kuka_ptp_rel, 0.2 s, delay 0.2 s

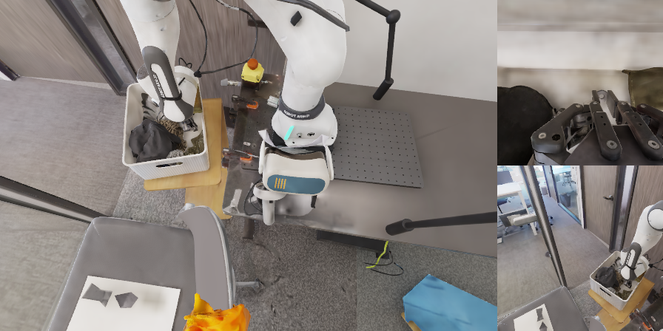R joints 2 49 -5 -131 -6 167 -17, 401 -29 63, -23 -7 -97, -35 94 2, 18. Camera 72 482 935, 7 -39 -92, -99 -17 0

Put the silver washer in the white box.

PTP_REL {A1 -0.56, A2 0.24, A3 0.33, A4 -0.05, A5 0.06, A6 0.62, A7 -0.29}
GRIP(0.5)
